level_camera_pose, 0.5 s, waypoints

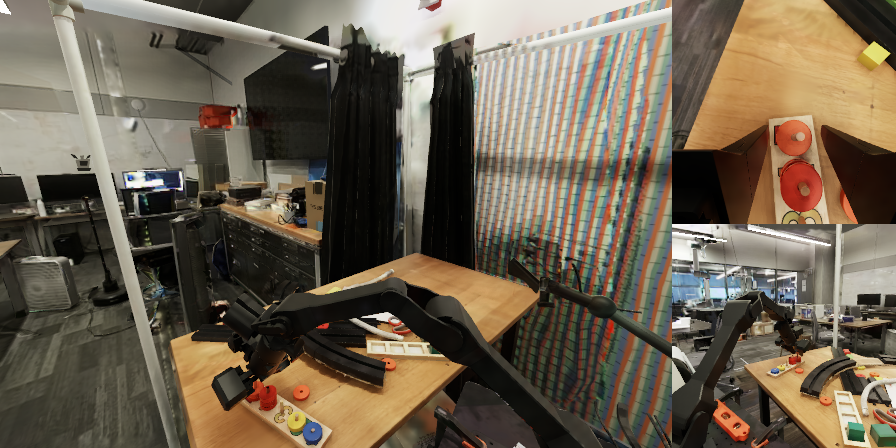R -189 470 497, -42 83 36, 65 -1 76, 48. Camera 524, -1 24 97, 100 2 0
R453618374458583536565499576048

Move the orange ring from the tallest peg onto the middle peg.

R453621374458583536565499576030
